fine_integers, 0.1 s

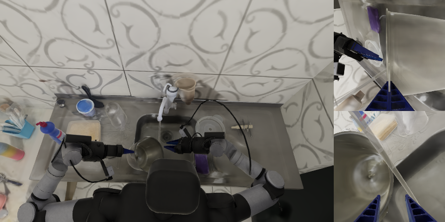R 326 -6 142, 16 91 -38, 77 -35 -54, 36. L 251 163 224, 13 -78 -61, 4 62 -78, 2. Camera 0 1 1128, 48 0 -88, 4 -100 2
32588,-648,14214,-18763,-7745,-7283,3608,25122,16304,22367,-254,27056,-13096,216

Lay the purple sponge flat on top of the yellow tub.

32359,-2033,14305,-18775,-7752,-7293,3644,25217,17240,22230,528,26873,-12868,0
